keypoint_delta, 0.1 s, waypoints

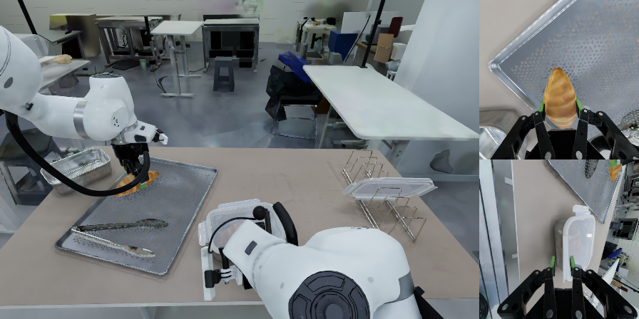R 46 492 316, -14 75 64, -15 -66 74, 31. L -322 539 598, 0 100 0, 73 0 -68, 63. Camera 559, 2 59 81, 100 -3 0

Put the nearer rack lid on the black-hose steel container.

R509460480502503497502497503 L500450500470500527530500473
